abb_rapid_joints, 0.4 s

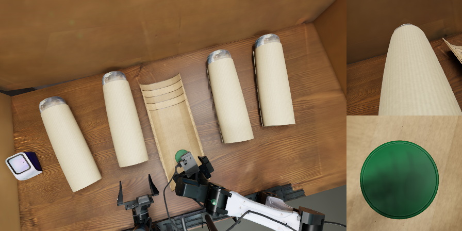R joints 59 91 66 -45 20 39, 236 29 134, 47 12 -87, 26 -97 1, 102. L joints 5 0 0 -3 8 18, 241 242 186, 100 -6 -5, -7 -96 -27, 103. Camera 313 70 1034, 15 -4 -99, -28 -96 0
T_ROB_R: MoveAbsJ [58.9,91.3,65.8,-44.8,19.5,39.0], vmax, fine, tool0;
T_ROB_R: g_MoveTo 102.3;
T_ROB_L: MoveAbsJ [4.6,0.2,0.4,-3.5,7.7,17.6], vmax, fine, tool0;
T_ROB_L: g_MoveTo 102.8;

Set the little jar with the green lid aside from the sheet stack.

T_ROB_R: MoveAbsJ [56.8,96.3,63.3,-36.1,18.9,36.5], vmax, fine, tool0;
T_ROB_R: g_MoveTo 97.2;
